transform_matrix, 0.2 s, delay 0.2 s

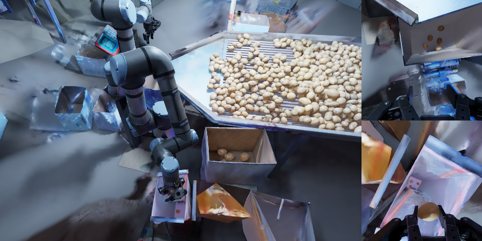R -236 -569 21, 0 0 -100, -95 32 0, 41. L 438 406 130, 0 0 -100, -93 -38 0, 67. Camera -490 -894 1203, 41 43 -80, 72 -70 0
right matrix: -0.319 -0.948 -0.002 -0.236 -0.948 0.319 0.000 -0.569 0.001 0.002 -1.000 0.021; gripper: 0.041
left matrix: 0.379 -0.925 0.000 0.438 -0.925 -0.379 0.002 0.406 -0.002 -0.001 -1.000 0.130; gripper: 0.067

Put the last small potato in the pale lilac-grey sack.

right matrix: -0.318 -0.948 -0.002 -0.243 -0.948 0.318 0.001 -0.565 -0.001 0.002 -1.000 0.005; gripper: 0.001
left matrix: 0.380 -0.925 0.002 0.438 -0.925 -0.380 0.003 0.406 -0.002 -0.003 -1.000 0.130; gripper: 0.066
